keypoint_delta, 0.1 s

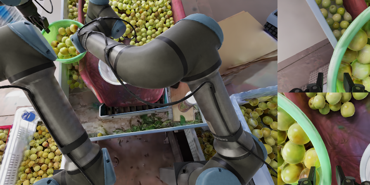R -276 735 605, -38 92 -1, 91 38 -18, 35. L -516 701 682, 12 99 -5, 91 -13 -39, 35. Camera 915, 0 92 40, 100 0 0

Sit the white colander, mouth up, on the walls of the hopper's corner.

R532458498500499501500499502 L494452501536494486463505515
